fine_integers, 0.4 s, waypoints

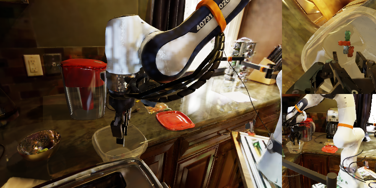R 533 214 88, 2 -2 -100, -18 98 -2, 40. Camera 345 594 409, 30 -88 -38, -94 -34 4
53289,21385,8806,-2824,31099,-348,3955

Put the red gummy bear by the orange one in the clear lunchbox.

53101,16004,13806,-2929,31272,-137,3880
